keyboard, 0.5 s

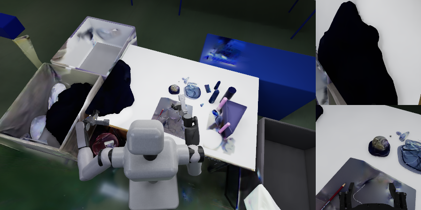R 178 1195 657, -16 59 79, 98 2 18, 70. L -486 1297 633, 9 64 76, -12 77 -63, 0. Camera 1363, 1 88 48, 100 -2 0

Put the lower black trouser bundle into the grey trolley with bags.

L> a34 f1 w48 k1 e2 j5
